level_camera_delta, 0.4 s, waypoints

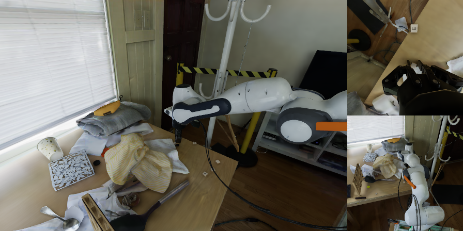R 52 630 743, -2 100 0, 3 1 -100, 33. Camera 642, 3 52 85, 100 -5 0

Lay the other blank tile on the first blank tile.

R501499499499500500499
